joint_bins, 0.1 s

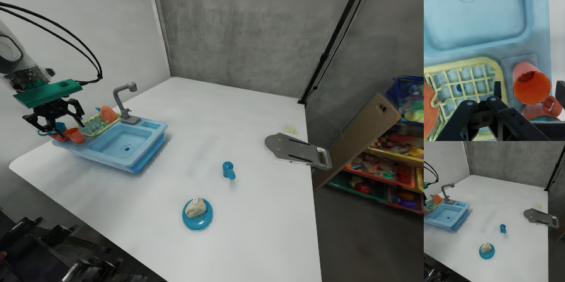R joints 14 30 18 -126 -20 153 -37, 454 306 156, 0 1 -100, -100 6 0, 65. Camera 288 -335 483, 67 28 -69, 39 -92 1

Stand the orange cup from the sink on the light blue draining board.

125 120 132 127 134 121 124 186
